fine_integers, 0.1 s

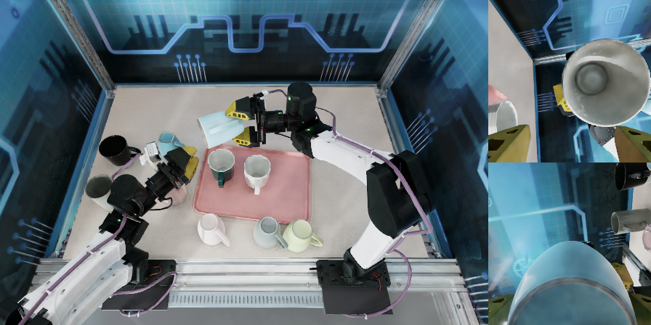R 323 39 286, -5 100 -5, -13 -6 -99, 75. L 250 135 250, 73 -68 4, -14 -9 99, 60. Camera -115 0 850, 50 1 -87, 0 -100 -1
32281,3853,28610,-16209,695,1405,7470,24977,13480,24959,14933,5080,7728,6018

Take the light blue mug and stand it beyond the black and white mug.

32168,3745,29126,-16194,676,1219,5252,24982,13478,24948,14933,5080,7728,6030
